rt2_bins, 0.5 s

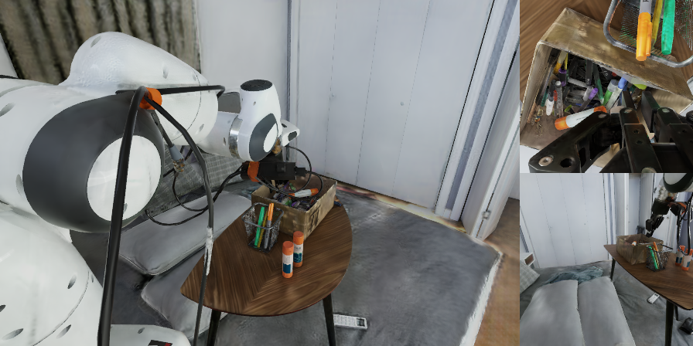R 573 73 160, 33 8 -94, -41 91 -7, 15. Camera -55 -319 603, 72 51 -47, 57 -82 -2

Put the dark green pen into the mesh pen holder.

0 160 131 117 115 154 142 209
